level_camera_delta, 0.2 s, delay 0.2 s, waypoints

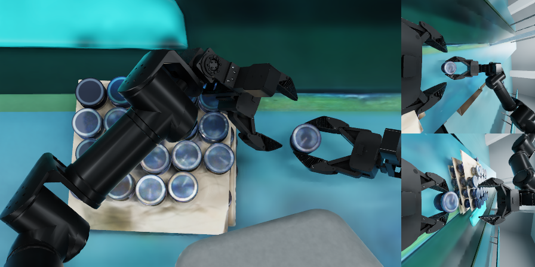R 211 1082 209, -86 42 30, 34 1 94, 58. L 177 997 224, 74 61 -26, -33 0 -94, 92. Camera 1178, 0 98 20, 100 0 0

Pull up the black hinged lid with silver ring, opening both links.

R498496504501501501459 L502501499500500500500
